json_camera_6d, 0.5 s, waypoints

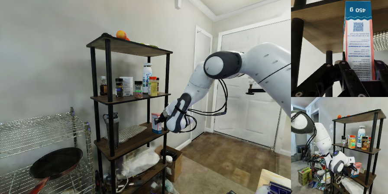R 101 218 980, -37 55 75, -88 4 -47, 33. Camera 149, 1 -98 -17
{"arm": {"position": [0.101, 0.218, 0.980], "rotation": [0.291, 0.834, -0.469, -0.881, 0.043, -0.470], "gripper": 0.033}}

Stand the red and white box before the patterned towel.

{"arm": {"position": [0.071, 0.226, 1.003], "rotation": [0.287, 0.897, -0.336, -0.857, 0.083, -0.508], "gripper": 0.000}}
